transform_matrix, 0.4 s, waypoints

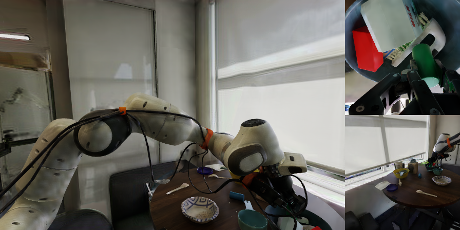R 764 -231 83, 45 -10 -89, 22 98 0, 29. Camera 170 -537 454, 44 89 -8, 90 -44 -2
matrix: -0.865 0.222 0.451 0.764 0.196 0.975 -0.104 -0.231 -0.463 -0.001 -0.887 0.083; gripper: 0.029

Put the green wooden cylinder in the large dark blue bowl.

matrix: -0.864 0.219 0.453 0.767 0.193 0.976 -0.104 -0.231 -0.465 -0.003 -0.885 0.081; gripper: 0.000
